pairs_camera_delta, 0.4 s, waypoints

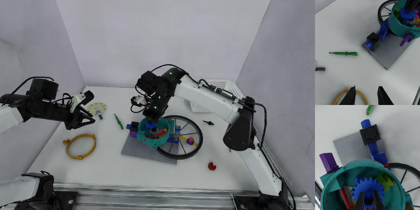R -29 67 655, -28 60 75, 49 -58 65, 12. L -275 55 617, 59 24 77, 57 56 -60, 25. Camera 666, 2 -75 -66

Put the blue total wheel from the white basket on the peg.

R: position x=-14 y=+2 z=-8 rotation rx=+0.3 ry=-2.1 rz=+1.5 grip=-12 | L: position x=+0 y=+0 z=+0 rotation rx=+0.0 ry=-0.1 rz=+0.2 grip=-1
